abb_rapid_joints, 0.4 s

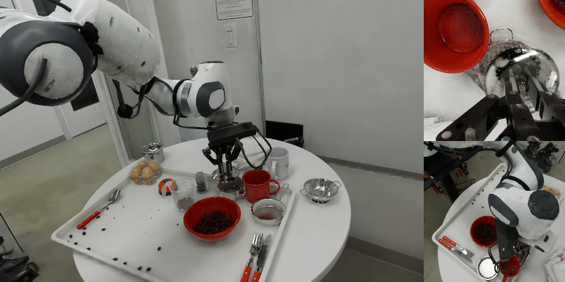R joints -16 62 15 -69 -17 129 -48, 744 -78 109, -1 1 -100, -76 65 1, 15. Camera 120 -516 576, 72 55 -43, 54 -83 -14
MoveAbsJ [-16.3,62.0,14.7,-68.8,-16.7,129.0,-47.7], vmax, fine, tool0;
g_MoveTo 14.8;

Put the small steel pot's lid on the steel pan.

MoveAbsJ [-21.1,50.2,14.6,-91.2,-17.5,139.6,-47.3], vmax, fine, tool0;
g_MoveTo 0.0;
